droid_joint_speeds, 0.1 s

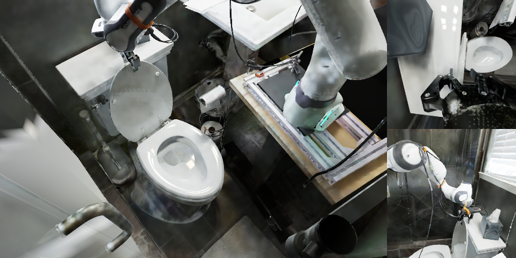R joints -29 42 -20 -97 11 140 -65, 458 -511 442, -4 -9 -99, -24 97 -8, 58. Camera 601 274 1161, -26 -46 -85, -87 48 0

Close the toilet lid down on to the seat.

[-0.01, 0.02, 0.01, 0.06, 0.05, -0.07, -0.05, 0.36]
